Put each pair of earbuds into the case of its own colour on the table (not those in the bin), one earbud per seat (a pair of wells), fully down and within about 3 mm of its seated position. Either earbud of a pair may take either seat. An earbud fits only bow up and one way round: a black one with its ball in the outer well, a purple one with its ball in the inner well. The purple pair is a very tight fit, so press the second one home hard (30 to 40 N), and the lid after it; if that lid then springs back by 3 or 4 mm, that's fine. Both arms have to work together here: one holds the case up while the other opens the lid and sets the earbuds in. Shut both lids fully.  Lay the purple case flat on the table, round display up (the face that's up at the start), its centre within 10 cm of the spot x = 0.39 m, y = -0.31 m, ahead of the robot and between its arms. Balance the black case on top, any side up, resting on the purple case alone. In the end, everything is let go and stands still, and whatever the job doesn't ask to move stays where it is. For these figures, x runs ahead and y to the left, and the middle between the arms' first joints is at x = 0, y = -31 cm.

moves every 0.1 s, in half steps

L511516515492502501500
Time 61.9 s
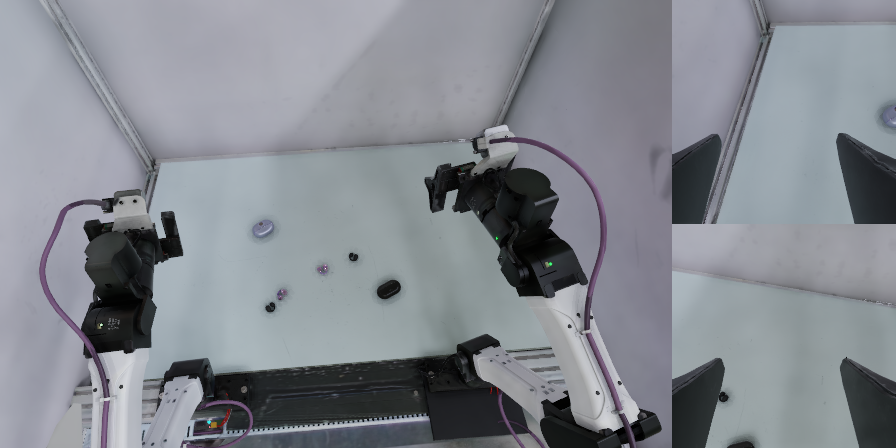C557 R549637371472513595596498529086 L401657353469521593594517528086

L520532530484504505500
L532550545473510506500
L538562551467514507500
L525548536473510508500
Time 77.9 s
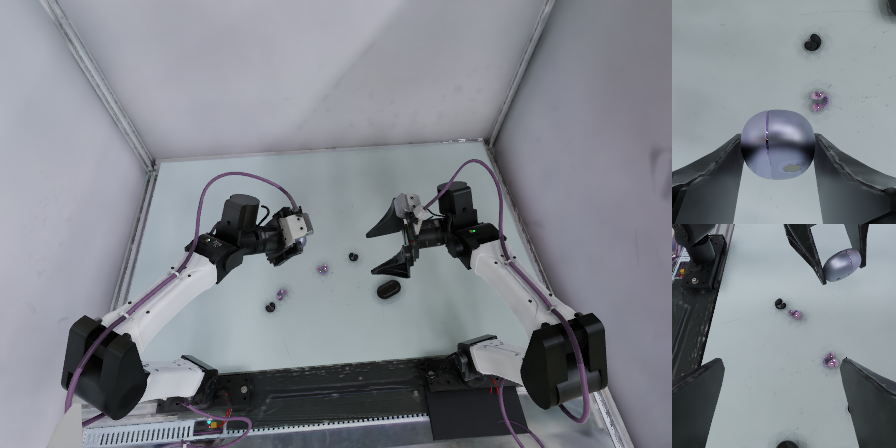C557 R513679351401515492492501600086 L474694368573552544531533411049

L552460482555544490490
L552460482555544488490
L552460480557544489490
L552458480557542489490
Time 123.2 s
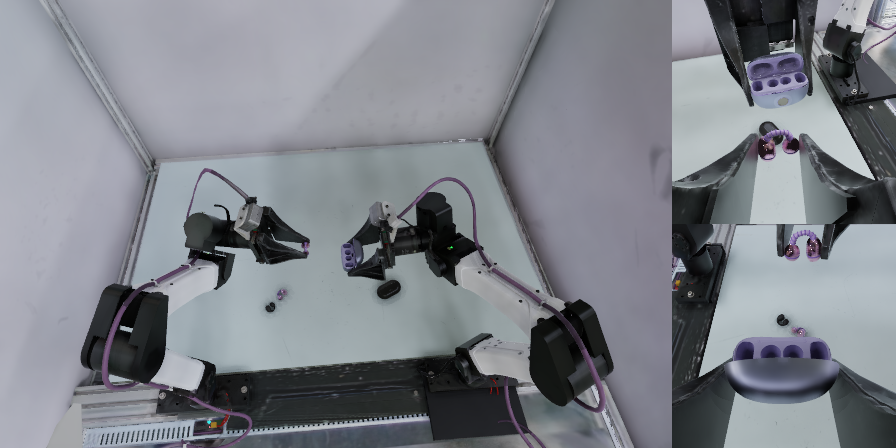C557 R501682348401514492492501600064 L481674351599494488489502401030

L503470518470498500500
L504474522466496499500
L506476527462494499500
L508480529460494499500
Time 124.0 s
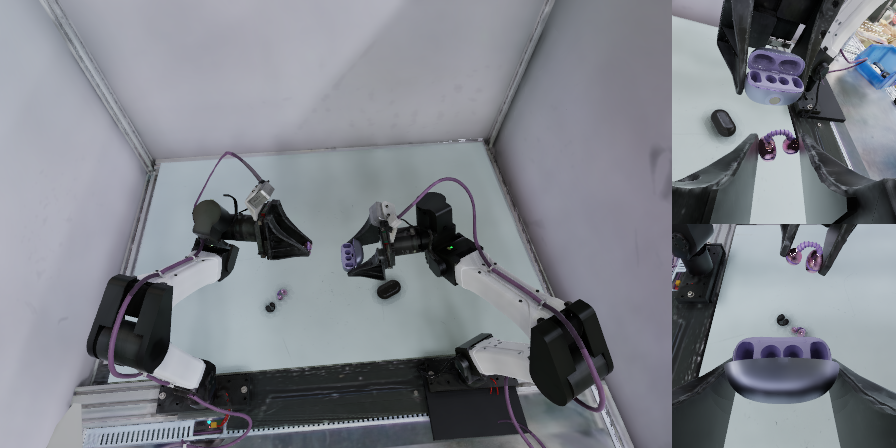C557 R501682348401514492492501600064 L482675353599495490489462408030

L539408511562490477500
L547404510575490472500
L559424513562490473500
L563446517548490476500
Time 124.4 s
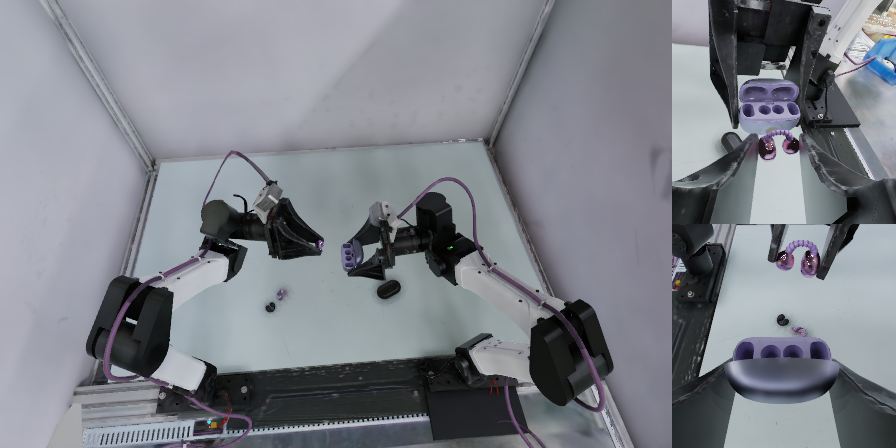C557 R501682348401514492492501600064 L489671351599492487485477404030

L546454522538490479500
L544464530534488481500
L540464531532488481500
L538458527532490481500
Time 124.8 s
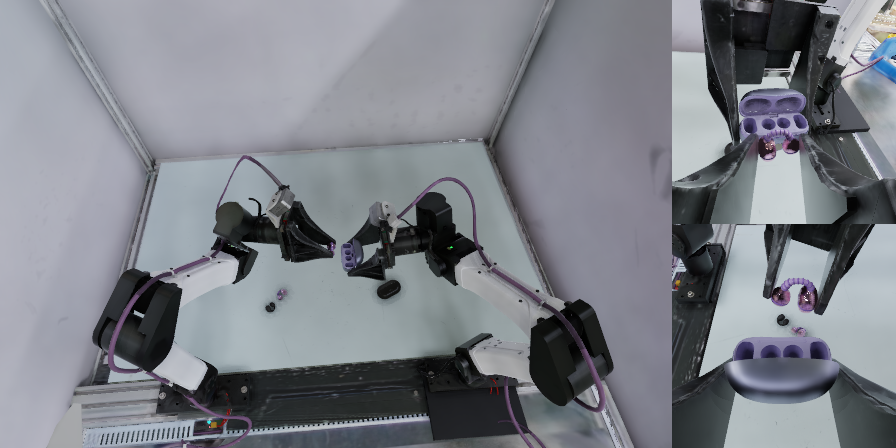C557 R501682348401514492492501600064 L495673351599491486484479403030

L536458523534492483500
L530454525534490481500
L528454524534490481500
L524454524532490483500
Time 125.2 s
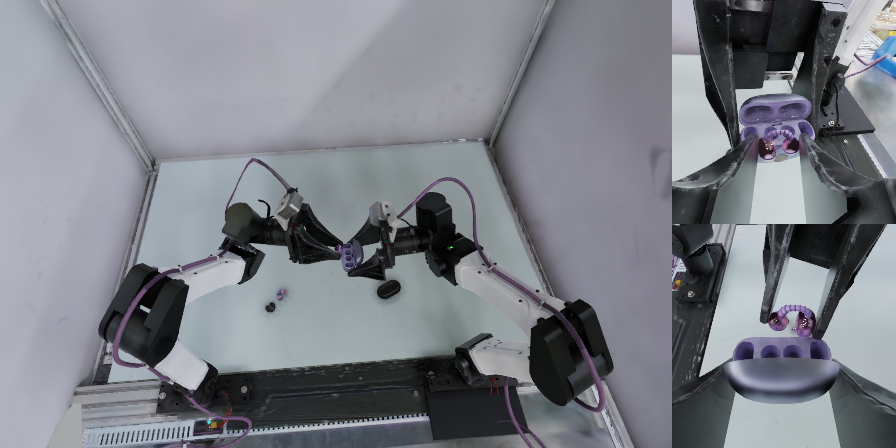C557 R501682348401514492492501600064 L498675351598491485484481403030

L522456524530490482500
L522460520529492484500
L522464520527492484500
L522468520525494486500
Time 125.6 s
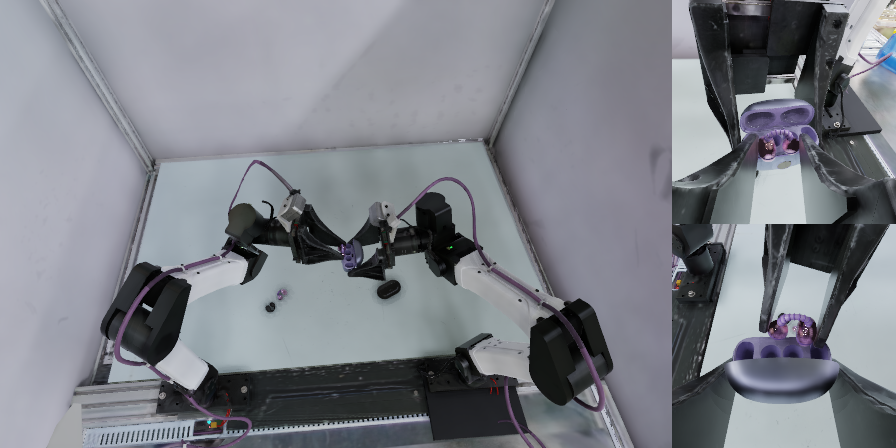C557 R501683348401514492492502600064 L500675351598490485484485403030

L520466520523494486500
R500496502 L516466519521494486500
R500496502 L512466519521492486500
R500496502 L510464519521492486500
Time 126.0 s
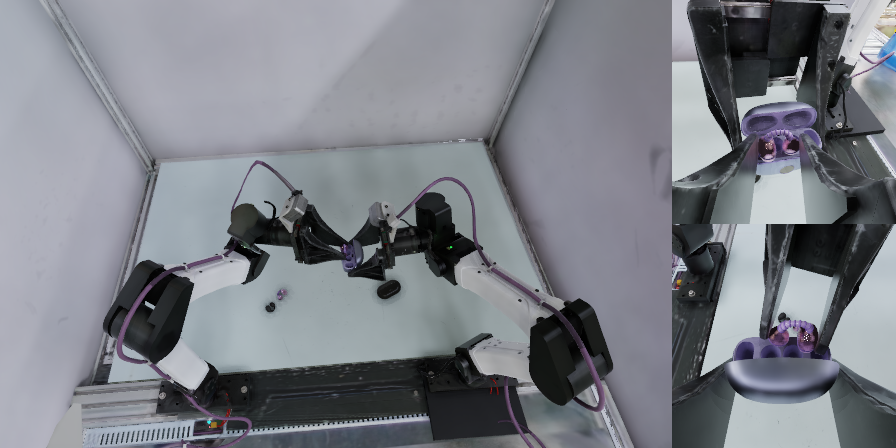C557 R501683348401514492492502600064 L501675351598490485483486402030

R500496502 L510464519519492488500
R500496502 L510466519519492488500
R500496502 L509466517519494488500
L507468513517496489500
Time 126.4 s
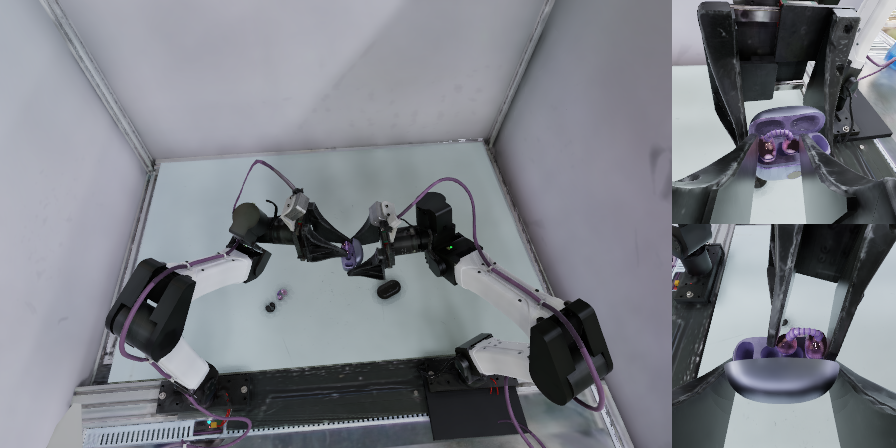C557 R501682349401514492492500600064 L502674353598489487485488402030

L503470506515496491500
L500476502513498493500
L498484498508500495500
L498488496506500497500
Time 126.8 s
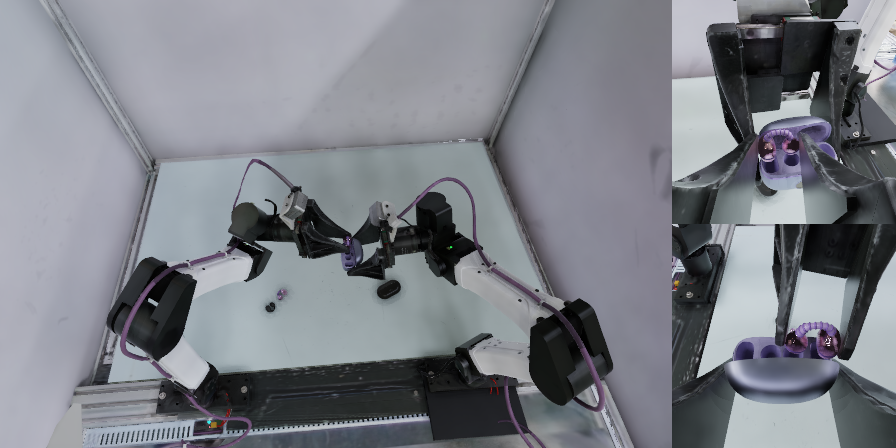C557 R501682349401513492492500600064 L503672354598486487486495401030

L498492498
L498496498
hold
hold
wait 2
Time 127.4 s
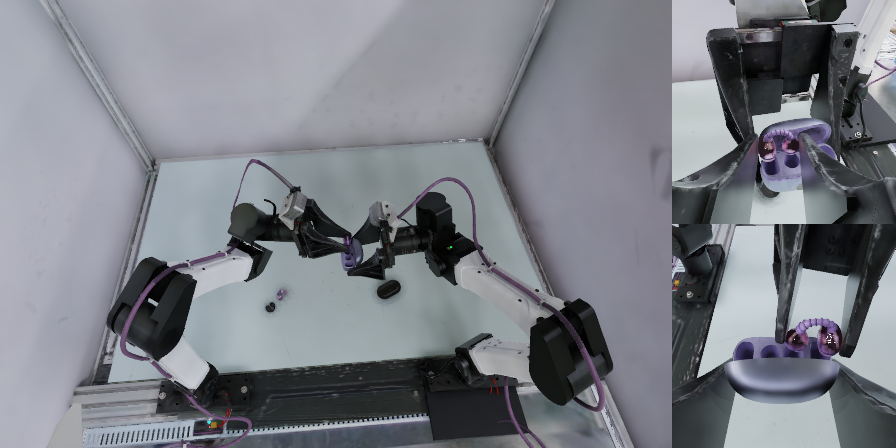C557 R501682348401514492492500600064 L503671354598486487486496401030

hold
hold
hold
hold
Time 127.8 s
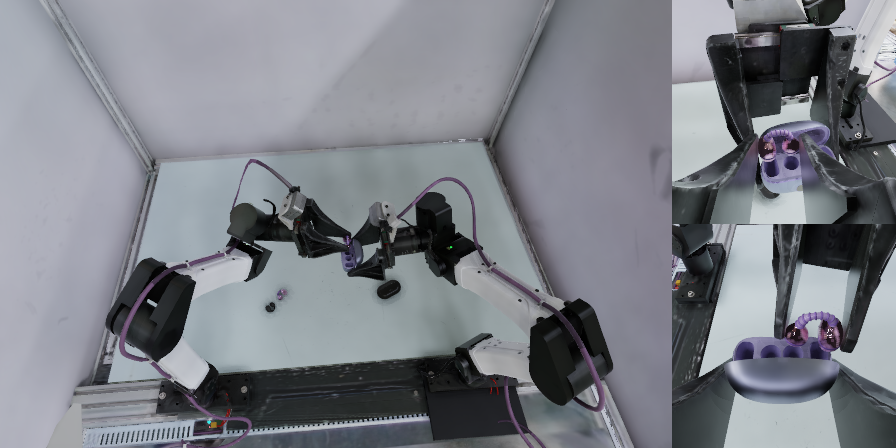C557 R501682348401514492492501600064 L503671353598486487486496401030

hold
hold
hold
L500508500
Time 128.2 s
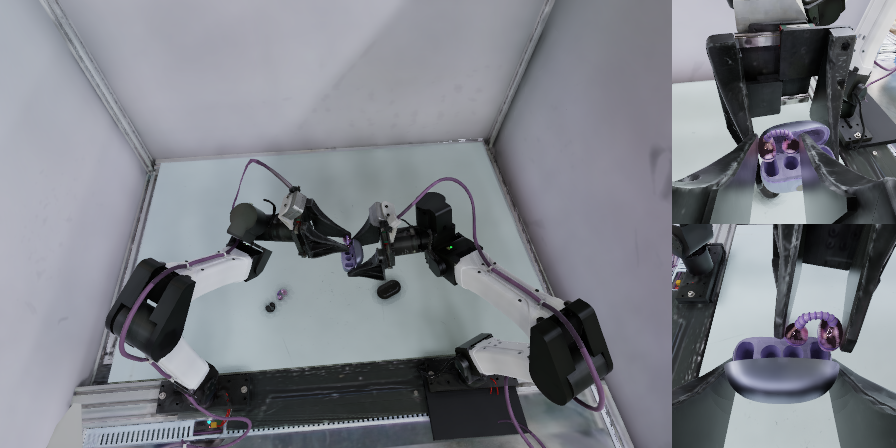C557 R501682348401514492492501600064 L502671353598486487486496401030

L500510498498498504500
L500514498
L500518498500496506500
L502520498500496506500
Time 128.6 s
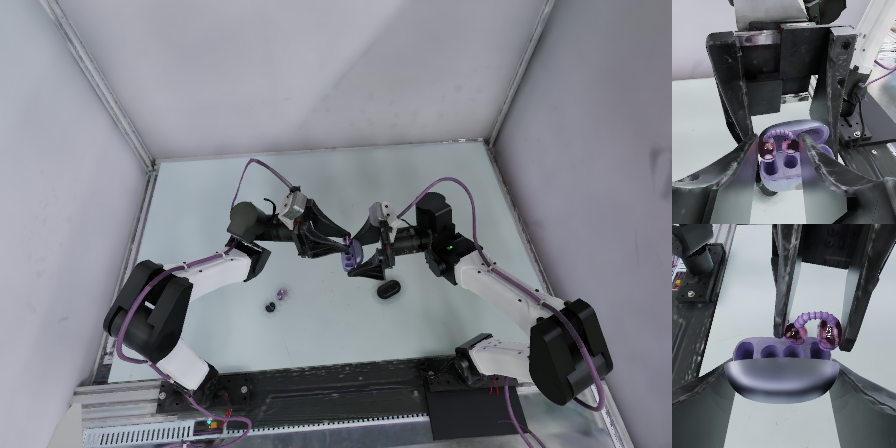C557 R501682348401514492492501600064 L502671353598487488487495401030

L502526496500496506500
L502528496
L502532496
L500532496
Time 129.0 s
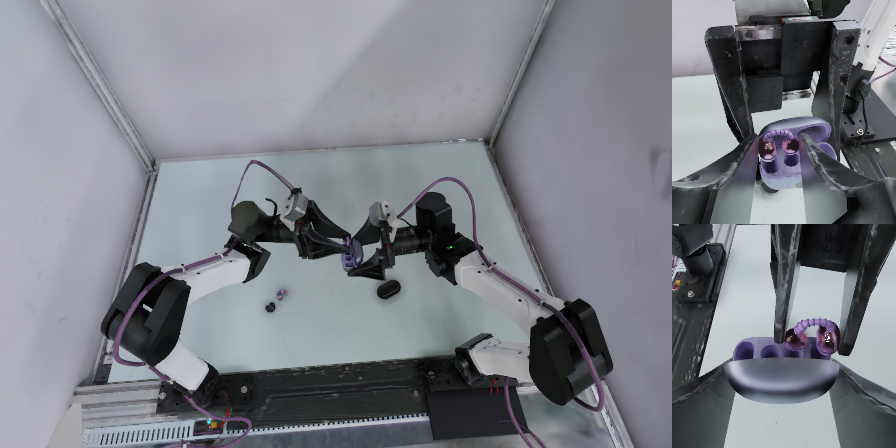C557 R501682348401514492492501600064 L503672353599488489488496401030

L500530496
L500526496
L502524496
L502522496
L500522496
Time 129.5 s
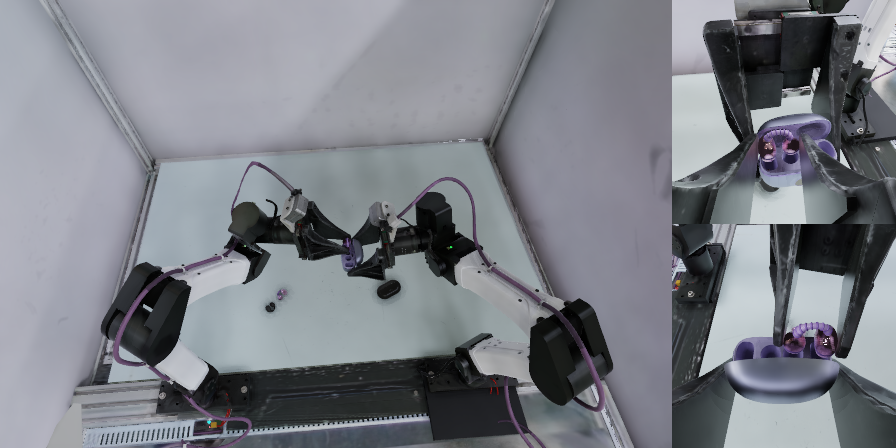C557 R501682348401514492492501600064 L503673353599489489489495401030

L500522498
L500520498
L502512500
L502508500
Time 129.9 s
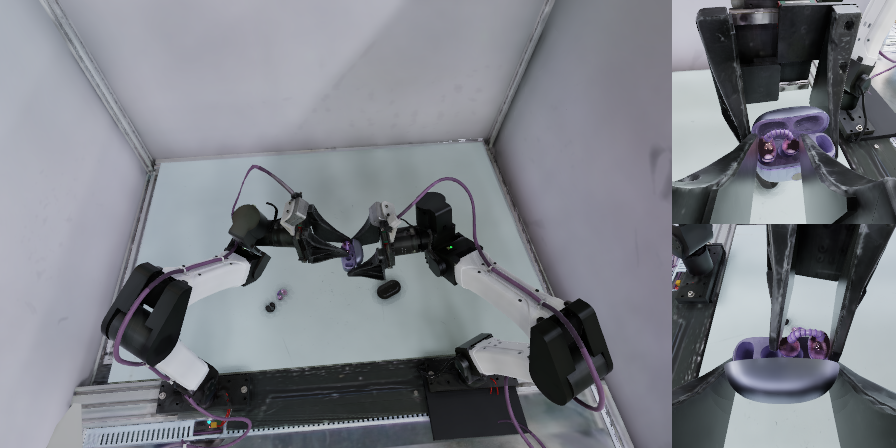C557 R501682348401514492492501600064 L502675352599489489489495401030

L502508502
L502506502
L502506502
hold
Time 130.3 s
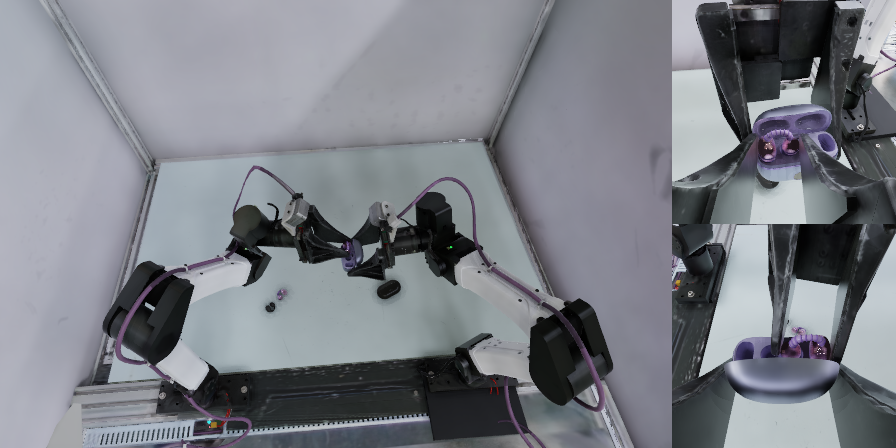C557 R501682348401514492492501600064 L503676353599489489489495401030

hold
hold
hold
L500500500498500500514
L500500500498500500507
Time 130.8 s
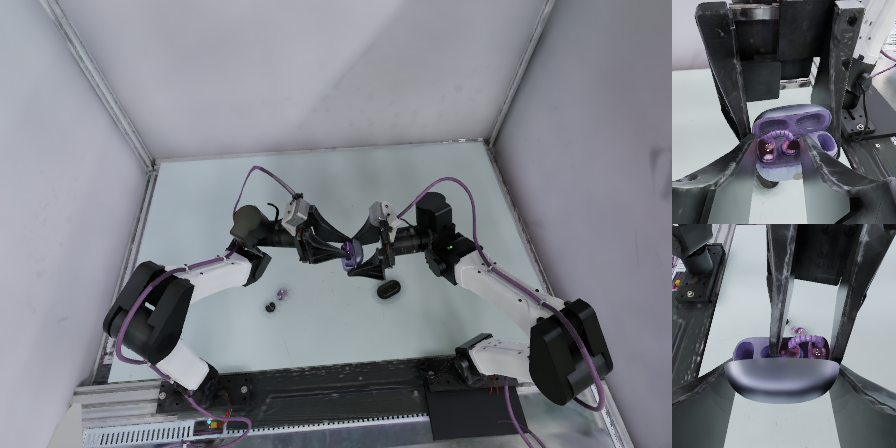C557 R501682349401514492492501600064 L503676352599489489488495401035

L500500500498500500505
R498500496 L498500504
R498500496
R498500496
R498500496
hold
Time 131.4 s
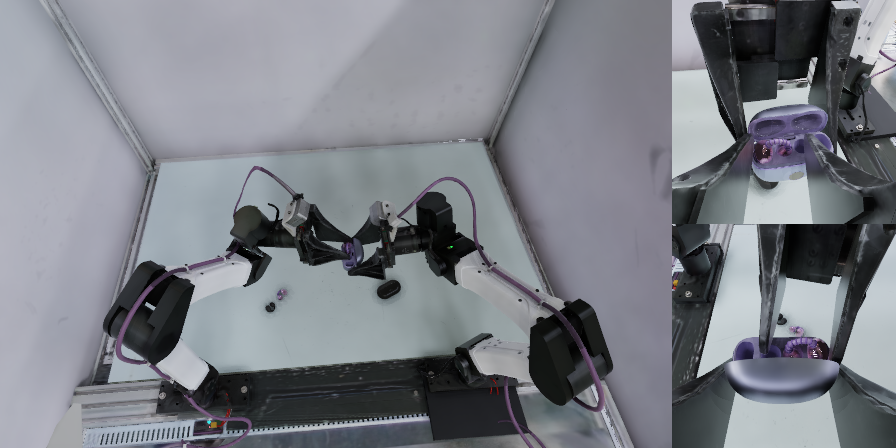C557 R501682349401514492492501600064 L503676352599489489488495401037

hold
hold
hold
L475492492504504500500
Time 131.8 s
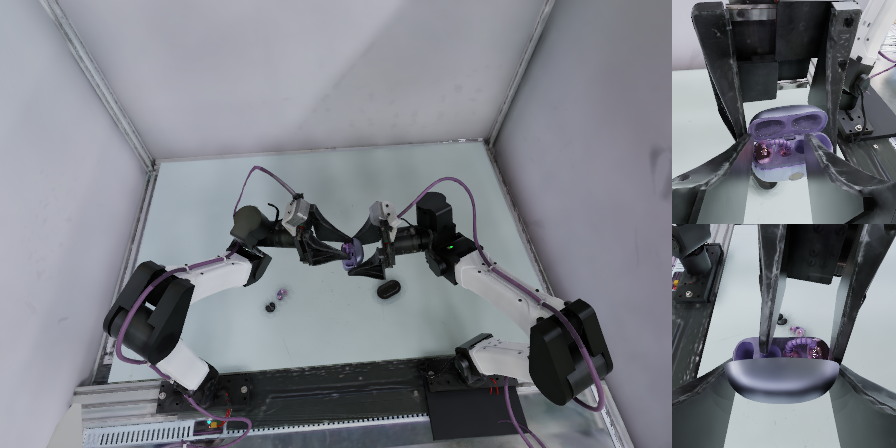C557 R501682349401514492492501600064 L503676352599489489488494401037

L449484486508506499500
L437492489494502503500
L432498494479498508500
R504500504 L445498485467496511500
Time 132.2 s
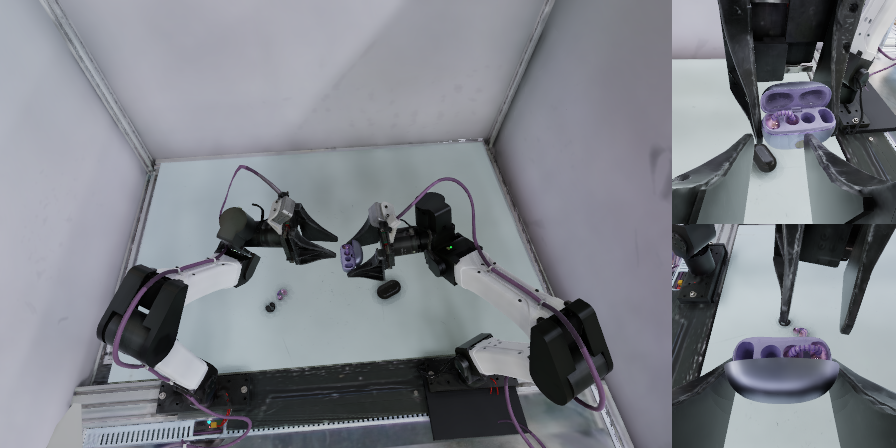C557 R501682348401514491491501600064 L495676354599490493492489401037

R504500504 L454502478457496515500
R502500504 L452506476451494516500
R502500504 L450506476446492518500
R502500504 L448506478444488518500
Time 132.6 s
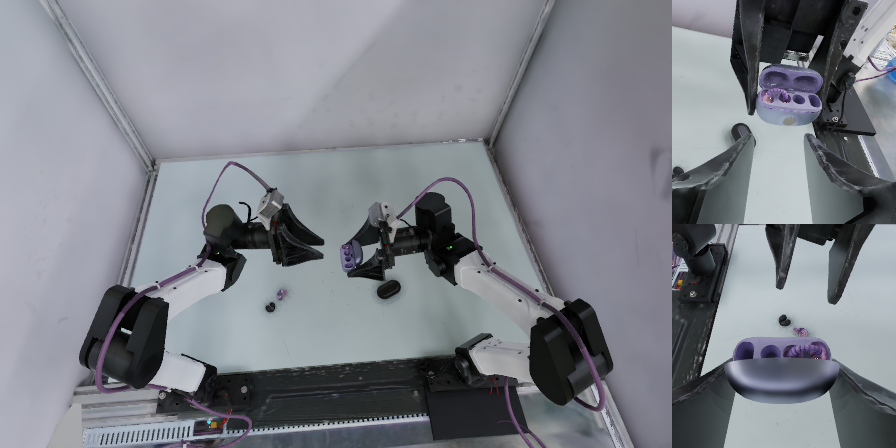C557 R501682348401514491491501600064 L488676353600495501499468405037

R502500504 L446506478445486516500
L447514480445482516504
L449524484447480516500
L457532488446478518500
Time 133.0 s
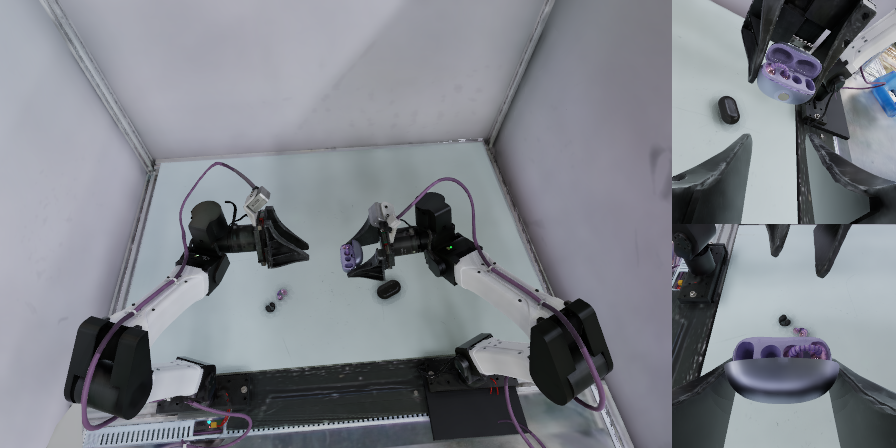C557 R501682348401514491491501600064 L480677352599503512512447416040

L461538489448478518500
L465538491452478518500
L466532493458478519500
L468526495462478519500
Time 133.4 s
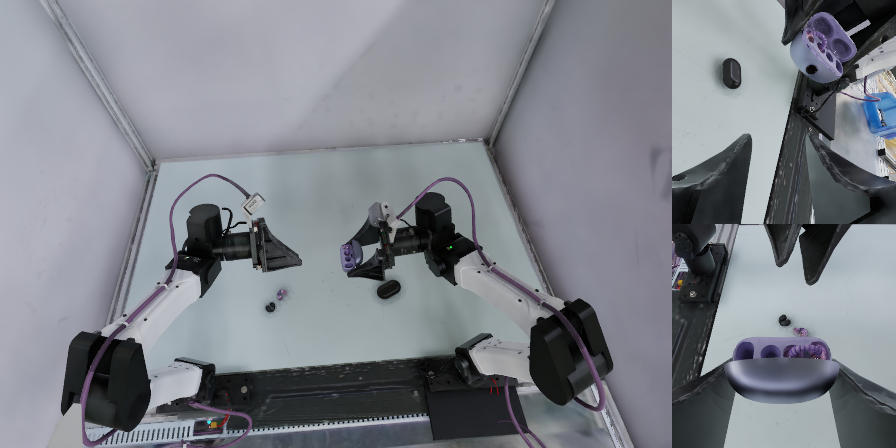C557 R501682348401514491491501600064 L475685351596517522528429436040

L470520498464478519500
L470516500466476517500
L470516500468476517500
L472514500468476517500
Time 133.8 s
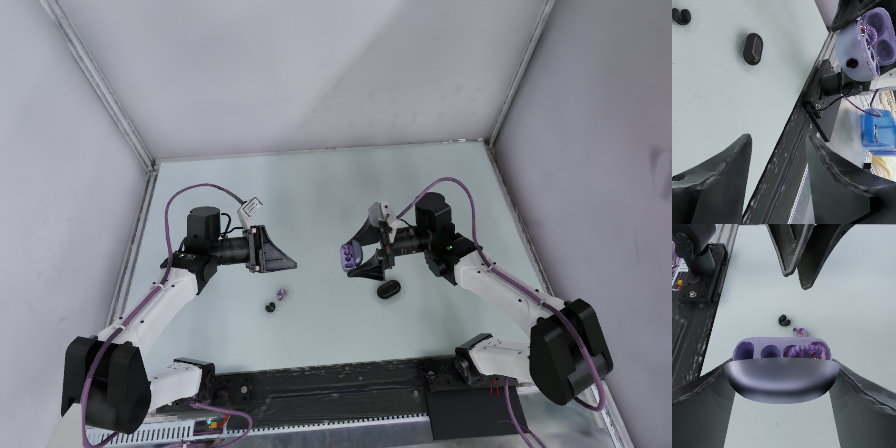C557 R501682348401514491491501600064 L471691352590532529542421456040

L474510500466476517500
L476510500466476519500
L476512500464474519500
L476518500462474519500
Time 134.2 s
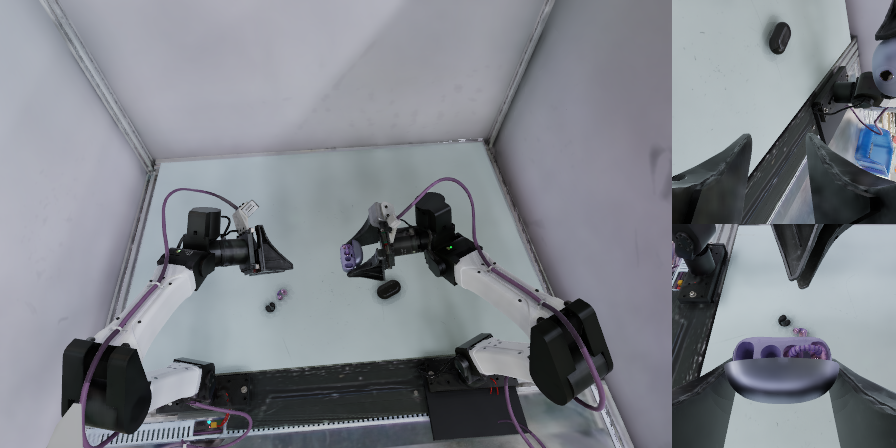C557 R501682348401514491491501600064 L467695352582547534556420476040

L476520500460474519500
L478524500460474519500
L478522500460472519500
L480522500460472519500
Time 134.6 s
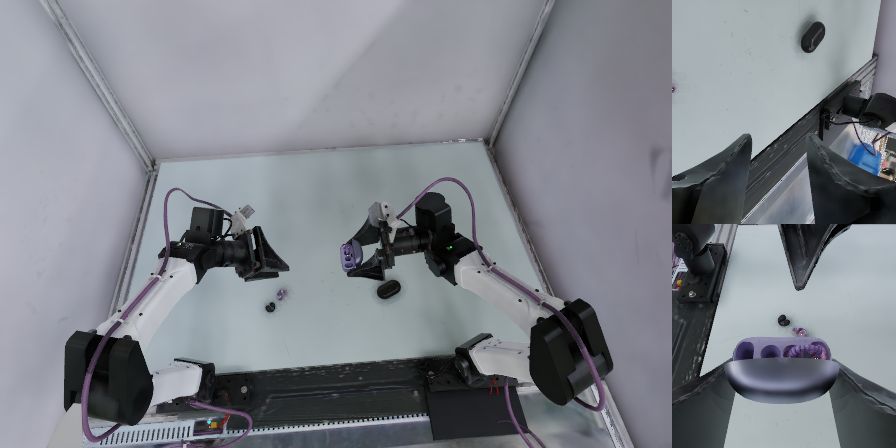C557 R501682348401514491491501600064 L463701353571562533566425501040

L480520500462472521500
L482520501462474521500
L484520499462474521500
L486522497462474521500
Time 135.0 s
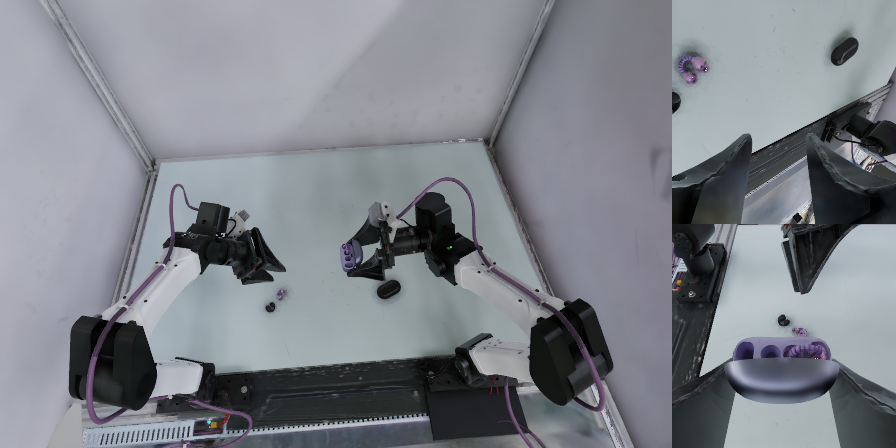C557 R501682348401514491491500600064 L460707353558576529573436525040

L486524497462474523500
L486524495464474523500
L486524497464472525500
L484524497464472525500
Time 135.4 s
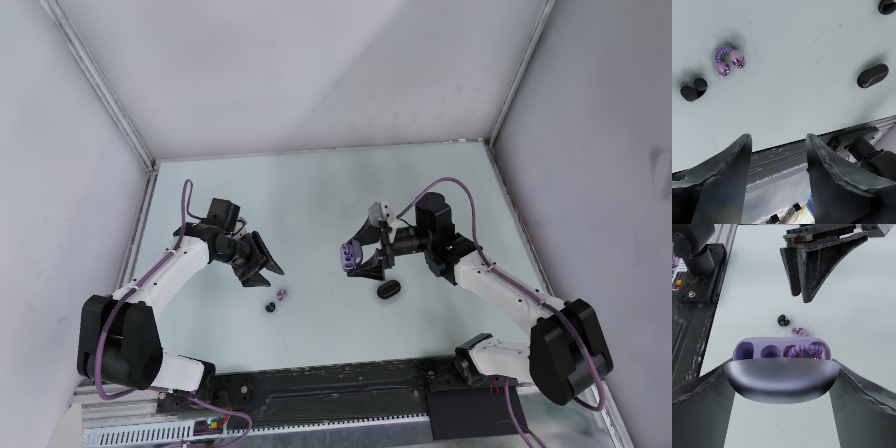C557 R501682348401514491491500600064 L457713353543588521575452545040

L486526497464472525500
L486528497466474525500
L490530495466474527500
L494532498466474525500
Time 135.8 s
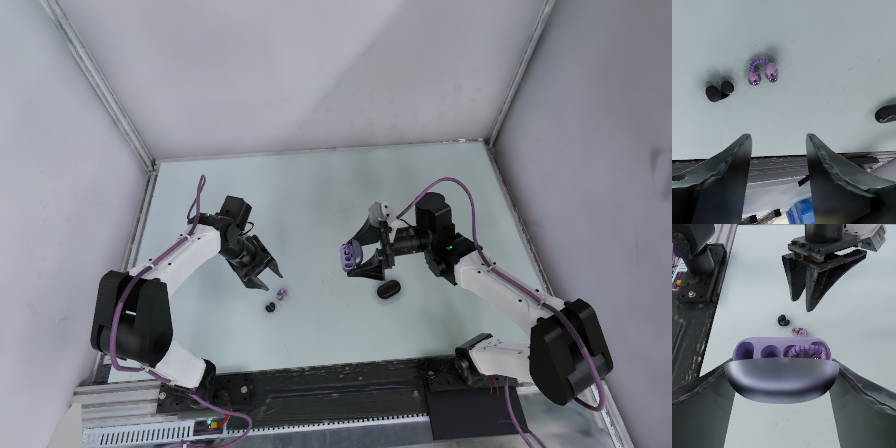C557 R501682348401514491491500600064 L455720354528595509574472561040

L498532502466474523500
L500536500468476521500
L500534498472478520500
L502526496476482518500
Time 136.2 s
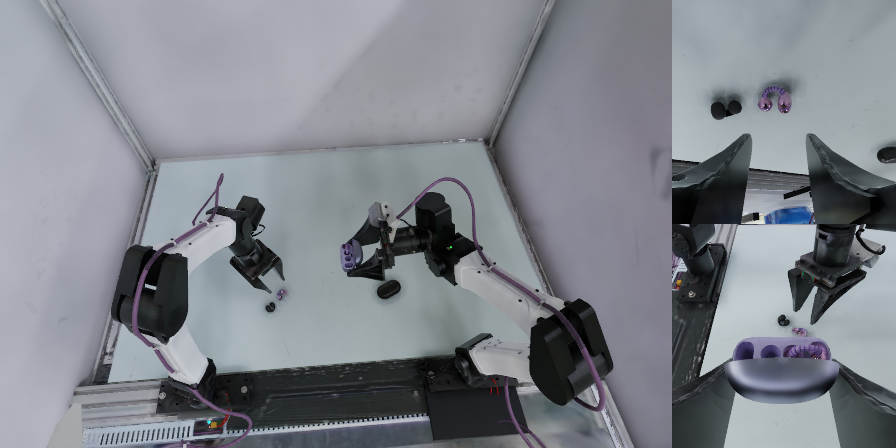C557 R501682348401514491491500600064 L455728355517599498569490572040

L502518496483486513500
L504510496487490509500
L502506494490494505500
L504504494492496503500
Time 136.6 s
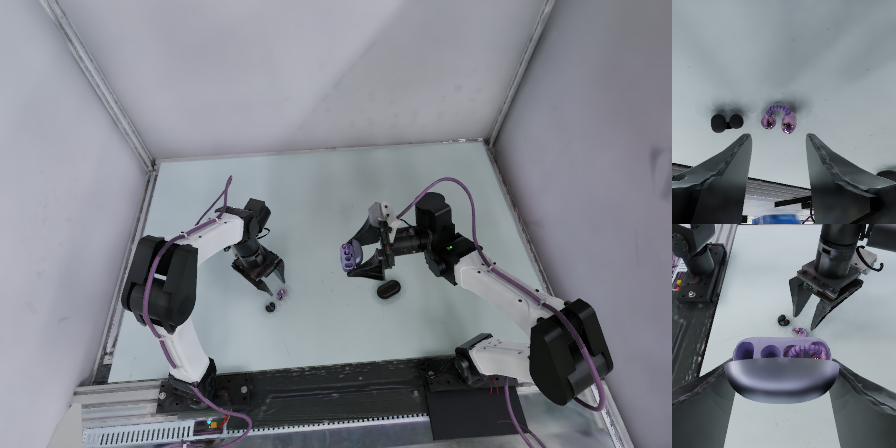C557 R501682348401514491491500600064 L455732355512599493565498576040

L504504494494498503500
L506504497494498502500
L506506497
L506502498
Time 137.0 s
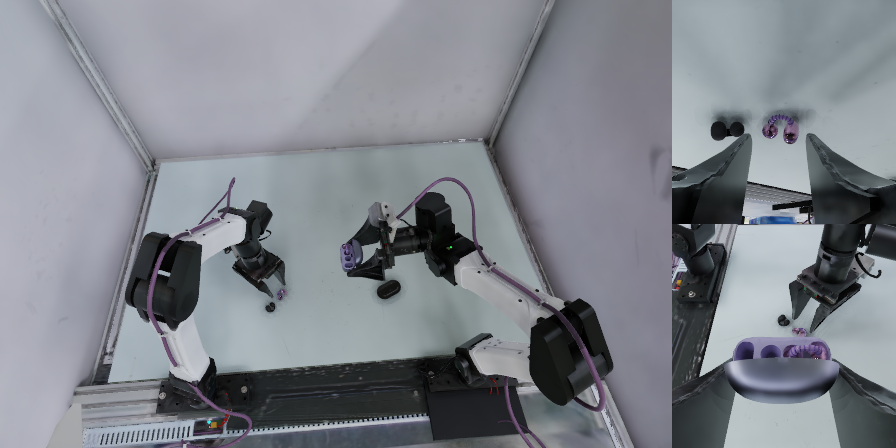C557 R501682348401514491491500600064 L455734355510599491564500577040

L506496497
L504492496
L504492494
L504492494
L504492494
L504492494
L504492494
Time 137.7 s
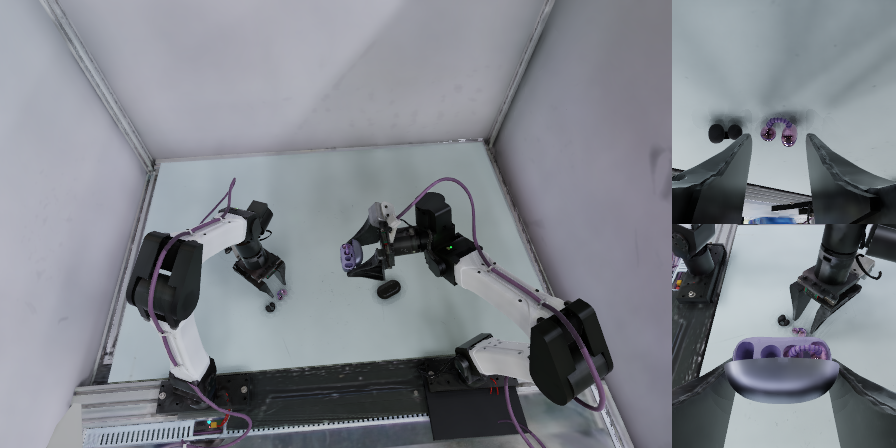C557 R501682348401514491491500600064 L455734355510599491564501577040

L504492494
L504494496
L502496498
hold
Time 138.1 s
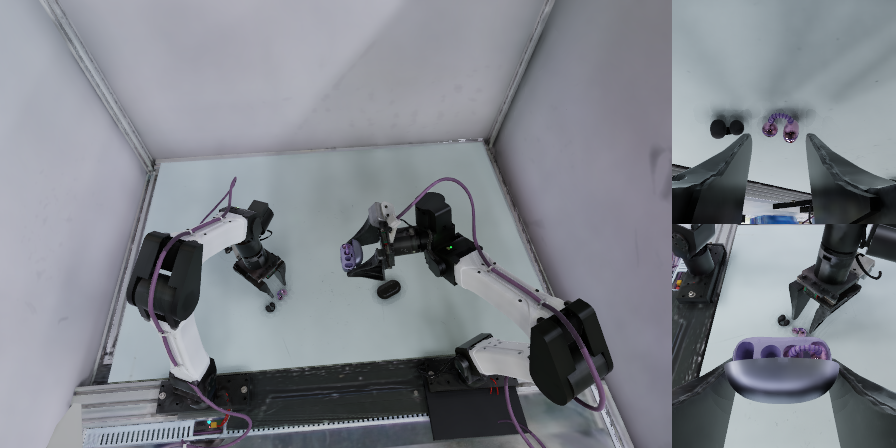C557 R501682348401514491491500600064 L455734355510599490564502577040

hold
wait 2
L506506498498506502500
L510512495496512504500
L511516493496514506500
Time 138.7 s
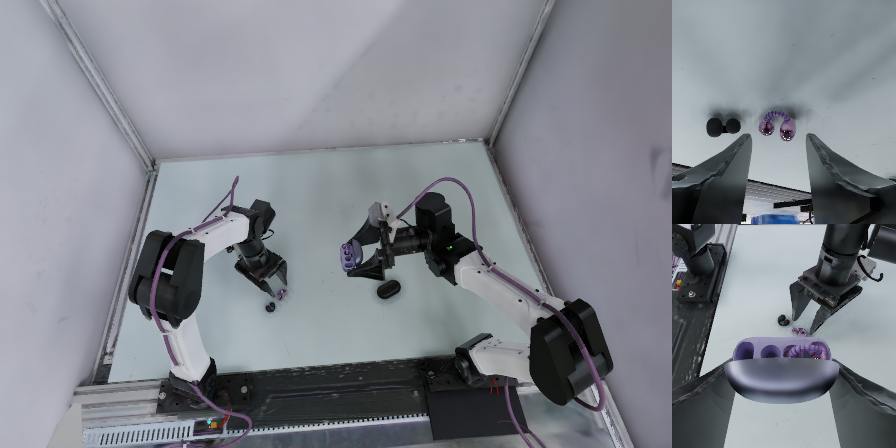C557 R501682348401514491491500600064 L456734355509599489565502576040

L507522491496512506500
L499522492496510504500
L496520498498508504500
L494520500500508504500
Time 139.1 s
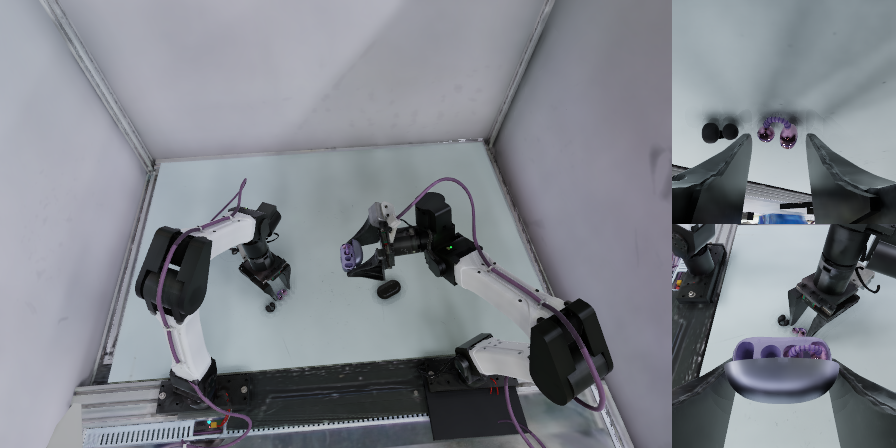C557 R501682348401514491491500600064 L457737353508599486568505574040

L496520502502506502500
L496514504504506502500
L496514504504506502500
L496512500502506502500
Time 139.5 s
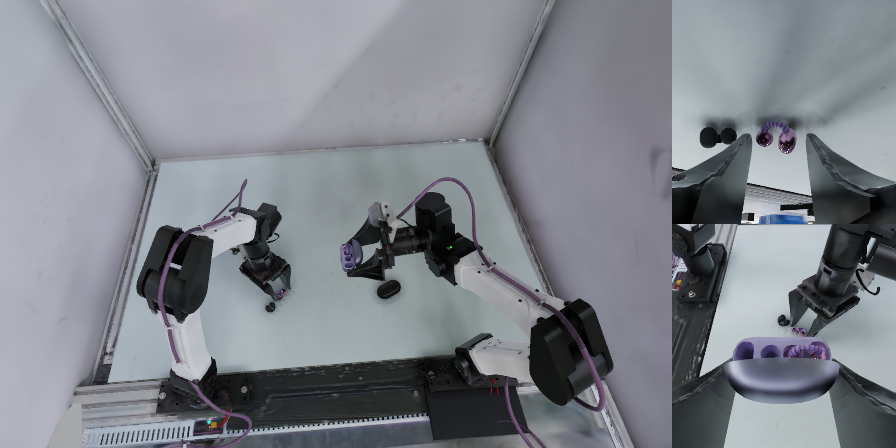C557 R501682348401514491491500600064 L457737354508599486568505573040

L496512500
L494512500
L494512500
L494510500
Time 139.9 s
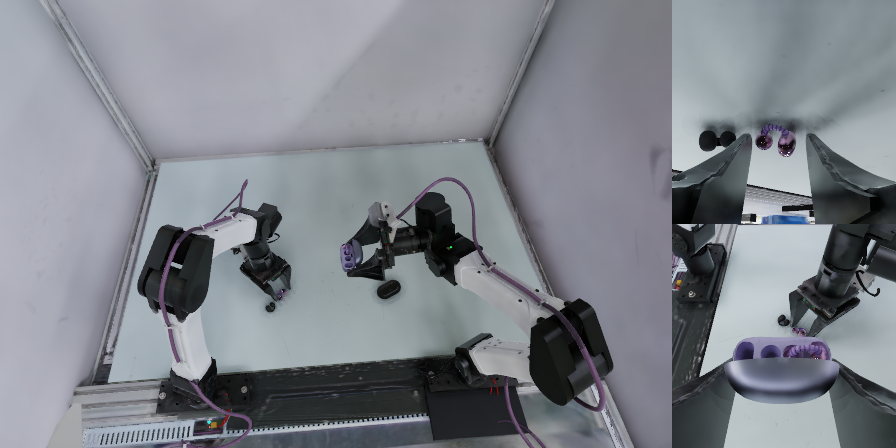C557 R501682348401514491491500600064 L457738354508599486569505572040

L494508498
L496506496
L497504494
L498502494
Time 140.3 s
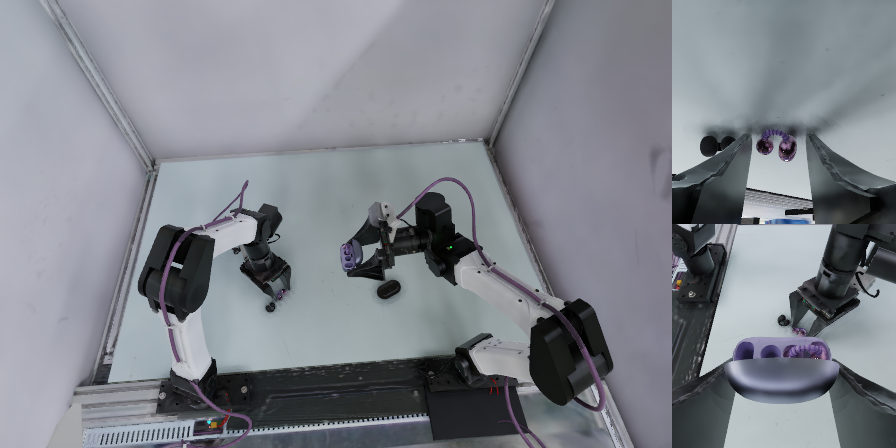C557 R501682348401514491491500600064 L457738354507599487570505571040

L498502496
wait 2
L498500498500498500494
L498500498500498500494
L498500498500498500488
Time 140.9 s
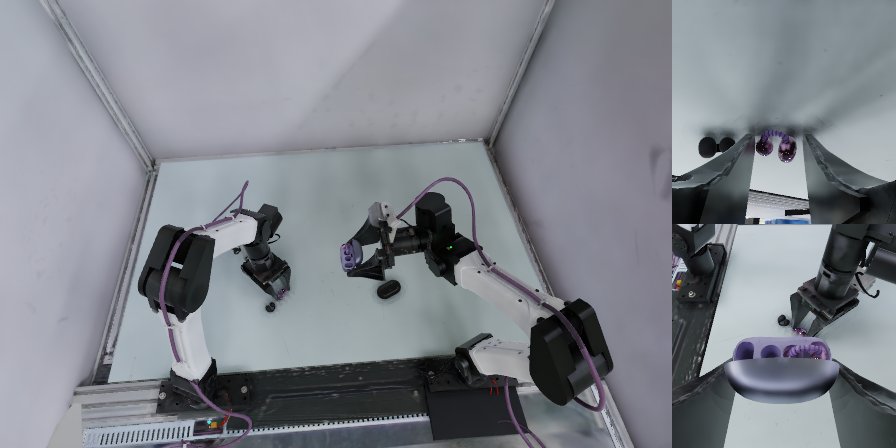C557 R501682348401514491491500600064 L457739354508599487570504571034

L496500496498498502488
L496500496498498502488
L495500494498498502488
L495500494498500502494
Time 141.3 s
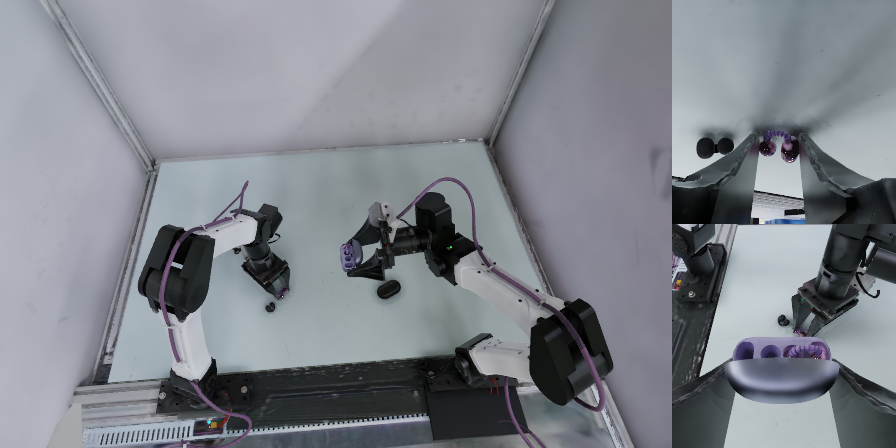C557 R501682348401514491491500600064 L458739354508599487570503571029

L495500494498500502494
L497500494498500502494
L495500494498500502504
L496500496
L496500496
L496500496
L496500496
L496500496
L498500496
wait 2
L498484496
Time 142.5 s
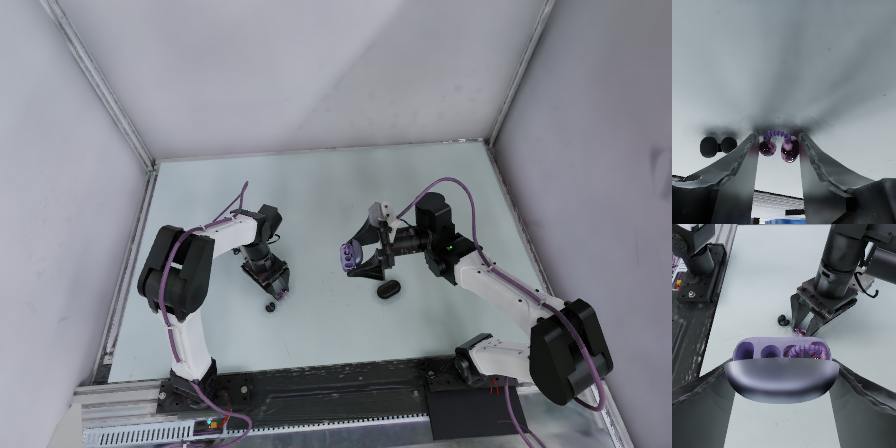C557 R501682348401514491491500600064 L457739354507599487570505571029

L498466494496500502500
L506446502509506493500
L518426524526514482500
L529412538544522472500
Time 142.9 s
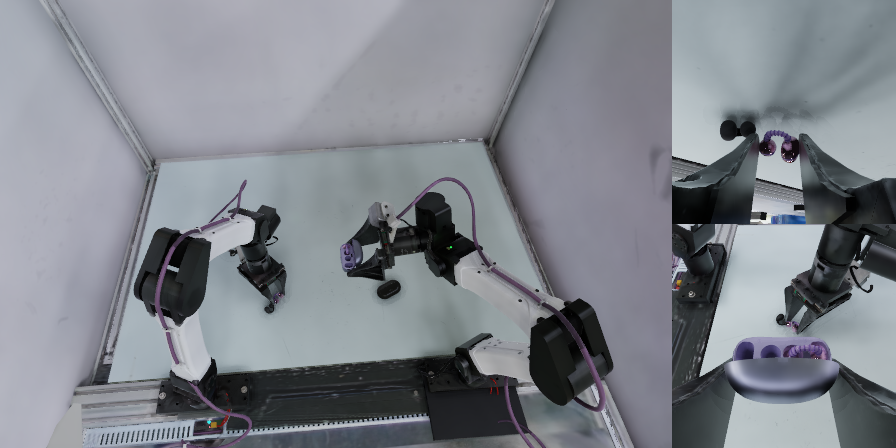C557 R501682348401514491491500600064 L455734351505599485571507570029

L533408539551530466500
L533418533551534466500
L537424535551538464500
L541426535553540464500
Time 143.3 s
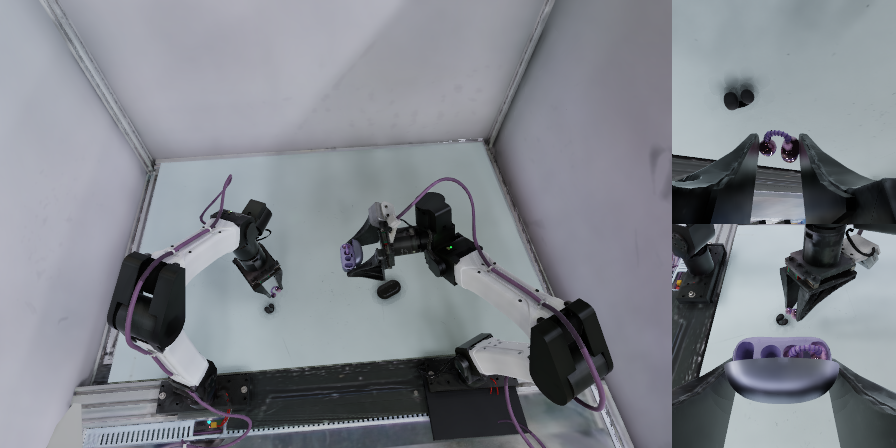C557 R501682348401514491491500600064 L455725350513599501580489559029

L543424536555542462500
L545422536557542463500
L545422538559542463500
L545422538561544465500
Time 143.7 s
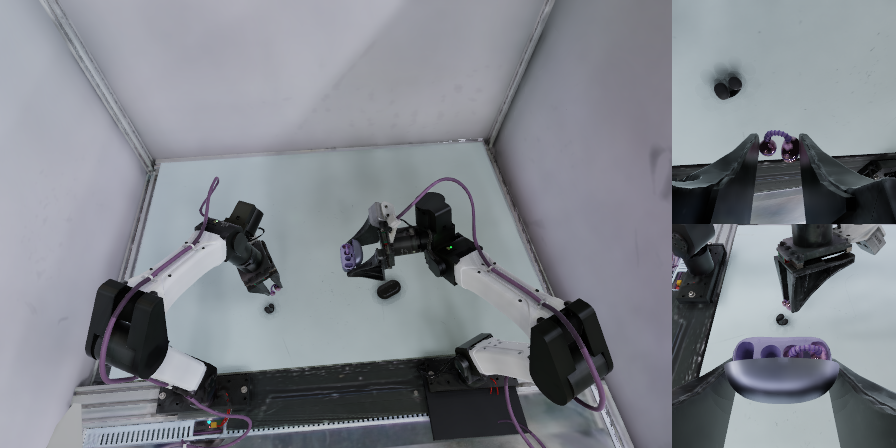C557 R501682348401514491491500600064 L457718349524596515586471541029

L545420538561544465500
L547418536563544465500
L547414536563544465500
L547414534565544467500
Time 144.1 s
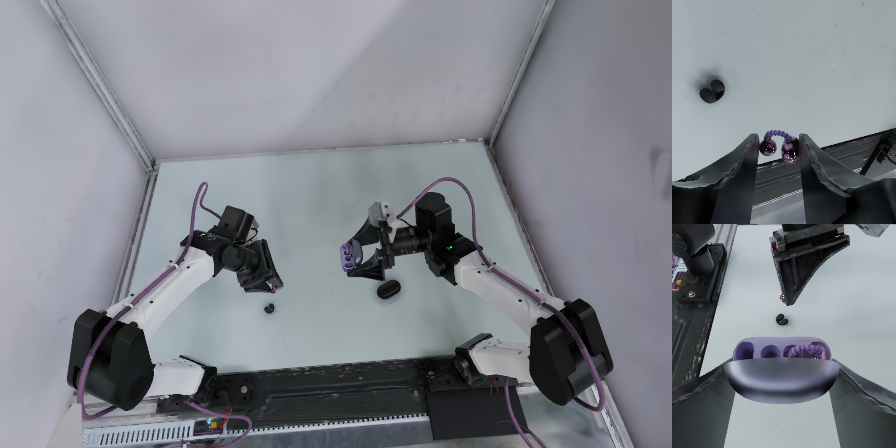C557 R501682348401514491491500600064 L459712348537589528588458519029

L547412534567544467500
L547410534567544467500
L548408532569544467500
L545404534571544468500
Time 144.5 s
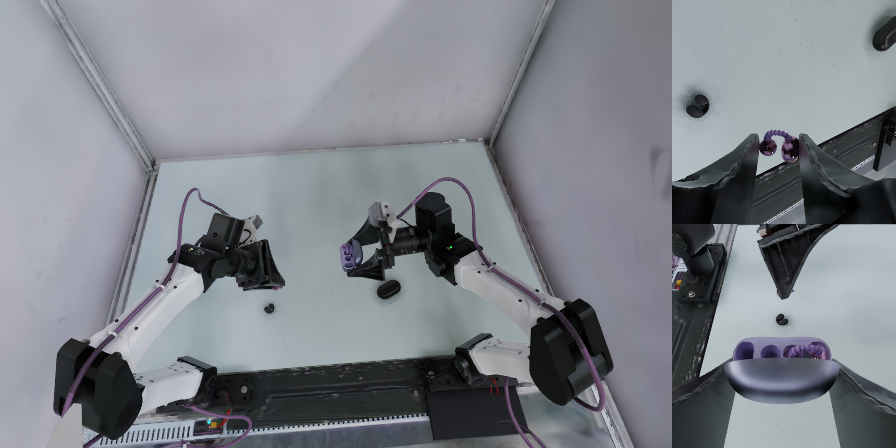C557 R501682348401514491491500600064 L461707347549579537586449496029

L544402532573544468500
L544398530573542468500
L544396530575542468500
L544394526577542470500
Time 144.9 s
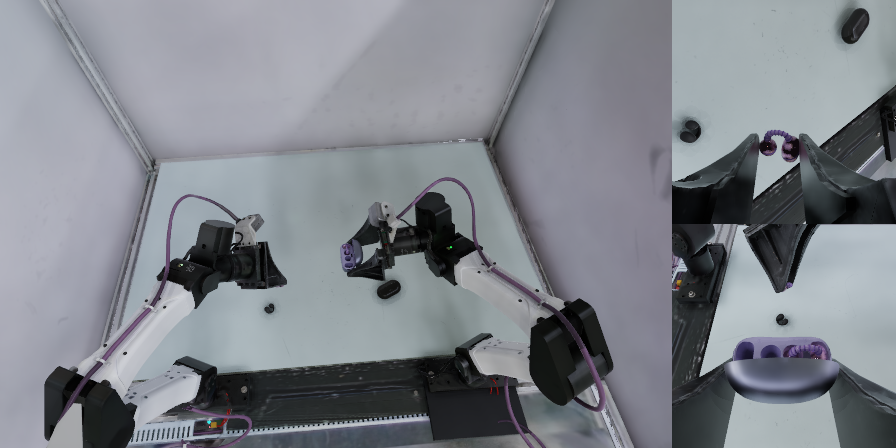C557 R501682348401514491491500600064 L463702347561565545579446472029

L542392524577540470500
L540388521579540470500
L541386519581538470500
L539384517582538473500
